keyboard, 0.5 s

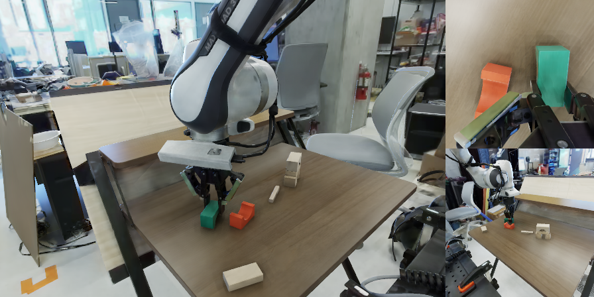R -33 342 515, 0 100 0, -94 0 34, 30. Camera 369, -2 37 93, 100 4 0

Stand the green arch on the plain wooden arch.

> d59 r74 w53 e1 x30
